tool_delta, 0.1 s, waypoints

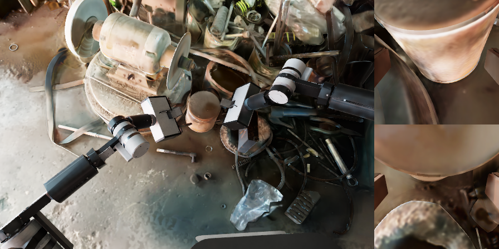R 169 822 382, -33 91 23, 36 -10 93, 71. L 31 830 375, 64 64 41, 39 19 -90, 72. Camera 950, 5 93 38, 100 -5 0

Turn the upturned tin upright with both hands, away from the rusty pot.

R499500504500499500498 L498500504500500500497
